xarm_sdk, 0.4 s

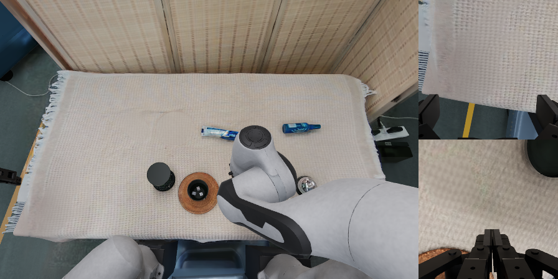R 281 -85 104, -14 -2 -99, -85 -51 12, 1. L 215 571 284, 0 1 -100, 20 -98 0, 85. Camera 133 3 876, 37 3 -93, 6 -100 -1
right.set_servo_cartesian([281.2, -84.8, 103.7, 172.9, 3.2, -59.5])
right.set_gripper_position(13)
left.set_servo_cartesian([215.3, 571.4, 283.8, -179.7, -0.2, 11.5])
left.set_gripper_position(849)

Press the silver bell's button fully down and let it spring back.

right.set_servo_cartesian([264.1, -158.9, 81.1, 171.9, 4.5, -56.1])
right.set_gripper_position(3)
left.set_servo_cartesian([215.3, 571.3, 283.5, -179.7, -0.2, 11.5])
left.set_gripper_position(847)
